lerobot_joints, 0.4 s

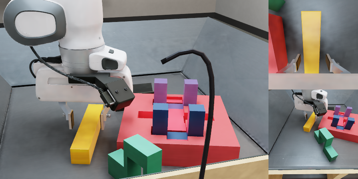R joints -11 23 2 -137 -2 160 -34, 493 -80 35, 0 0 -100, -95 31 0, 62. Camera 430 -727 390, 23 89 -39, 97 -25 0
{"j1.pos": -11.2, "j2.pos": 22.8, "j3.pos": 1.7, "j4.pos": -136.6, "j5.pos": -2.3, "j6.pos": 159.8, "j7.pos": -34.1, "grip.pos": 79}

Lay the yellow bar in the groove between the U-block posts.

{"j1.pos": -11.3, "j2.pos": 25.3, "j3.pos": 1.5, "j4.pos": -135.3, "j5.pos": -2.5, "j6.pos": 160.9, "j7.pos": -34.1, "grip.pos": 79}
